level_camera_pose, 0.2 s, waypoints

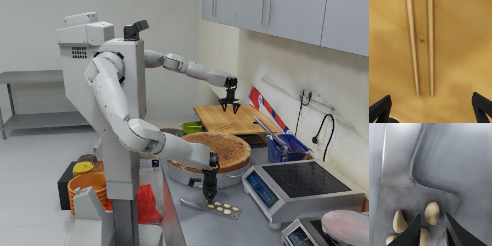R 122 906 1405, 1 100 0, 11 0 99, 27. L 320 734 2254, -1 100 -3, -68 2 73, 89. Camera 935, 0 34 94, 100 0 0
R531726601501600500511500599027 L580683814499600497432502573089

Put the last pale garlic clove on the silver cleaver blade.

R531723601501600500510500599028 L580683814499600497431501573090
